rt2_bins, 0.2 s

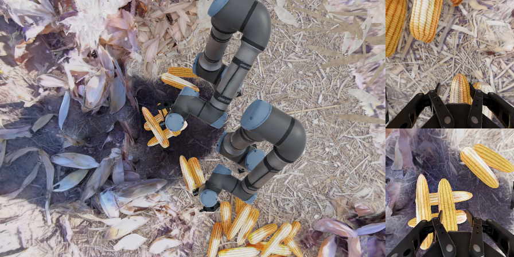R 341 -115 126, 5 -18 -98, -98 -17 -2, 67. L 274 292 23, 0 0 -100, 100 6 0, 75. Camera 282 29 1469, -2 -5 -100, -96 27 1

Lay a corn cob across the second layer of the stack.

0 110 101 126 138 125 79 61 129 116 128 128 128 128 39
